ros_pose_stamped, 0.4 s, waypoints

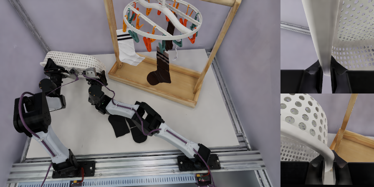R 481 172 155, 98 -9 15, -12 -97 19, 12. L 510 425 228, 97 -1 24, 24 -10 -97, 11. Camera -126 -29 888, 52 -1 -85, -5 -100 -2
right_pose: {position: {x: 0.4809, y: 0.1721, z: 0.1548}, orientation: {x: 0.651, y: 0.034, z: 0.751, w: 0.106}}
right_gripper: {position: 0.0117}
left_pose: {position: {x: 0.5105, y: 0.4251, z: 0.2283}, orientation: {x: -0.454, y: 0.417, z: -0.588, w: 0.524}}
left_gripper: {position: 0.0109}

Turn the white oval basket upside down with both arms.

right_pose: {position: {x: 0.4824, y: 0.1737, z: 0.1504}, orientation: {x: 0.637, y: 0.009, z: 0.767, w: 0.078}}
right_gripper: {position: 0.0072}
left_pose: {position: {x: 0.5043, y: 0.4211, z: 0.2348}, orientation: {x: -0.423, y: 0.414, z: -0.603, w: 0.535}}
left_gripper: {position: 0.0000}
